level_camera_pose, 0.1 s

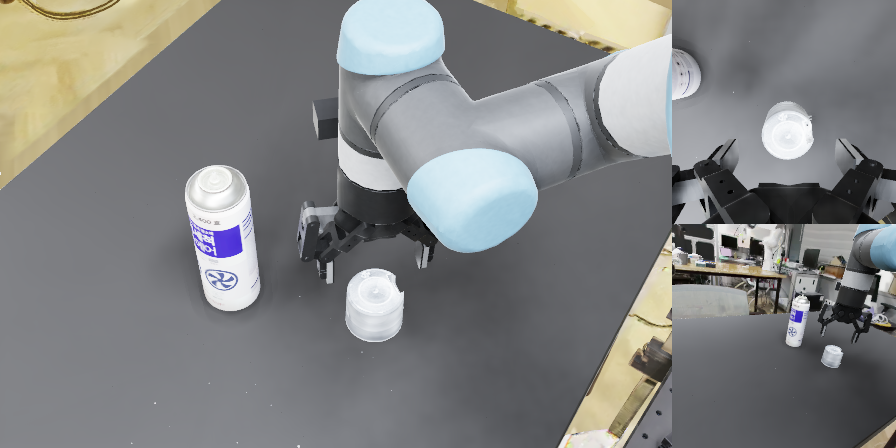R 38 707 509, -1 100 0, 98 1 20, 85. Camera 800, 0 78 62, 100 0 0
R510677377499600500598501520085

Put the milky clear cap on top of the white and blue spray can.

R510678377500600500598500520085
